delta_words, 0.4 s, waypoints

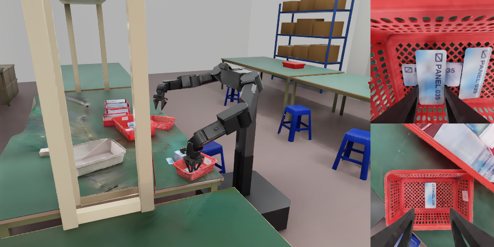R -211 652 2141, -16 93 -34, -92 -2 38, 49. L 43 780 1371, -6 100 6, 75 0 67, 34. Camera 807, 0 34 94, 100 0 0

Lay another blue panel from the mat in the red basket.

R right 0 ccw 1 open 1 L left 1 up 13 near 2 ccw 2 open 15
